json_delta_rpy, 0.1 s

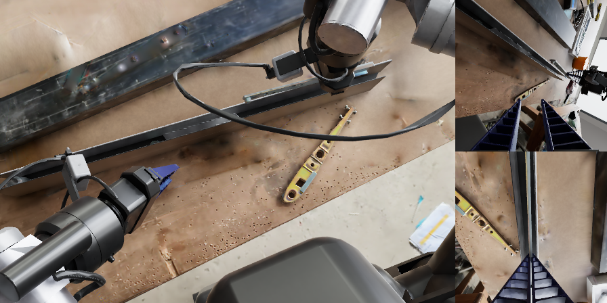R 387 -282 142, -1 2 -100, 99 -12 -1, 4. L 304 55 236, 34 -62 -71, 34 -62 71, 32. Camera 189 -1 891, 17 -7 -98, -38 -92 0

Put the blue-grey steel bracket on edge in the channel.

{"right": {"position": {"x": 0.2, "y": -0.2, "z": -0.5}, "rotation": {"roll": 0.2, "pitch": -0.1, "yaw": -0.2}, "grip": 0.00}, "left": {"grip": 0.30}}
